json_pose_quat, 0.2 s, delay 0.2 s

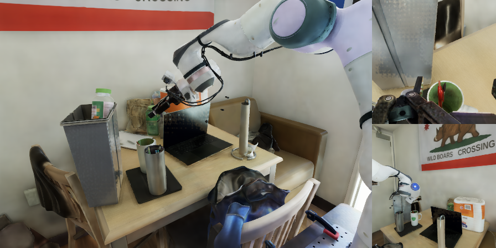R 789 179 302, 45 70 -55, 84 -54 0, 88. Camera -58 507 586, 80 -48 -36, -52 -85 -3
{"arm": {"position": [0.789, 0.179, 0.302], "rotation": [0.225, -0.775, -0.421, -0.415], "gripper": 0.088}}

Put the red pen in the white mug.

{"done": true}
